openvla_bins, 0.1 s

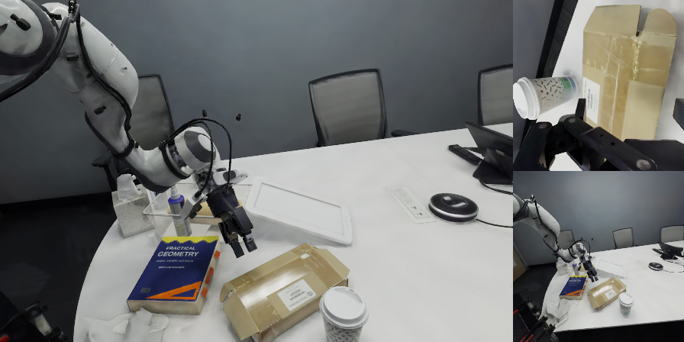R -24 203 755, 43 88 -21, -36 38 85, 87. Camera 637, -10 -89 -45

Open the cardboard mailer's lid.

130 130 130 127 129 127 254
